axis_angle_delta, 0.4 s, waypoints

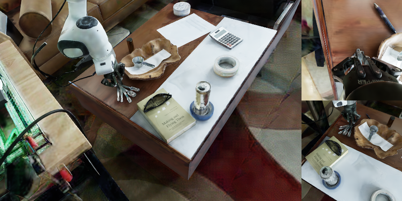R 408 55 23, 11 1 -99, 97 20 11, 20. Camera 158 -594 721, 33 53 -78, 76 -64 -11

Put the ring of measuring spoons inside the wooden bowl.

position: 1.1 0.1 7.8; rotation: 0.07 0.95 0.31 0.5; gripper: 0.4
